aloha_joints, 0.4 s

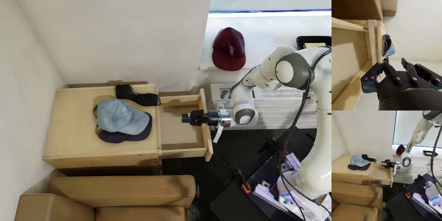R joints -27 54 14 -127 113 102 -97, 547 132 62, 65 76 -3, 3 2 100, 52. Camera 189 547 1196, 35 -29 -89, -64 -77 0
[-0.466, 0.946, 0.236, -2.218, 1.965, 1.772, -1.687, 0.57]

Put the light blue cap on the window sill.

[-0.421, 0.929, 0.333, -2.256, 2.175, 1.830, -1.773, 0.44]
